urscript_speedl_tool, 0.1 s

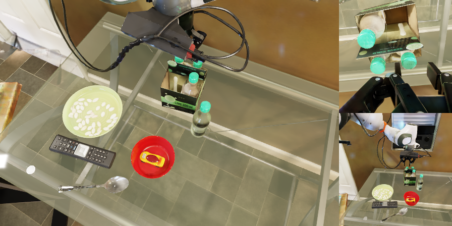R 21 436 406, 7 98 17, -87 -3 49, 43. Camera 633, 0 89 45, 100 0 0

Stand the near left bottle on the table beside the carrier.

speedl(in_tool([-0.003, 0.001, 0.003, 0.01, -0.03, -0.01]), a=5)
rq_move(130)
